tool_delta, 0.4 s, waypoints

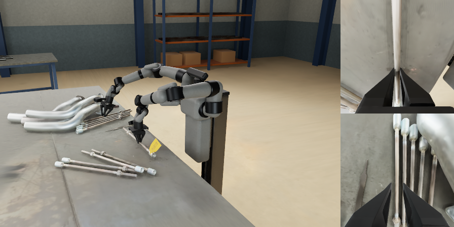R -459 721 1950, -30 90 -32, -73 0 68, 26. L -185 764 1612, 1 100 1, 87 -1 49, 12. Base. Camera 795, 0 34 94, 100 0 0

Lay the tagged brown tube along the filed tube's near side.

R496500504500499500501 L501498477501501500488 B500500500
